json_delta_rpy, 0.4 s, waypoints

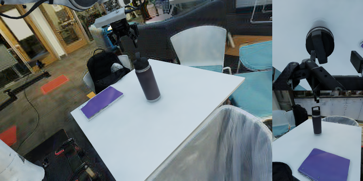R 657 26 322, 1 -4 -100, -63 77 -4, 66. Camera 275 -646 563, 37 77 -52, 73 -59 -34

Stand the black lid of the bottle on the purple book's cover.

{"arm": {"position": {"x": 20.0, "y": -15.6, "z": 5.1}, "rotation": {"roll": 2.3, "pitch": 1.1, "yaw": 5.5}}}
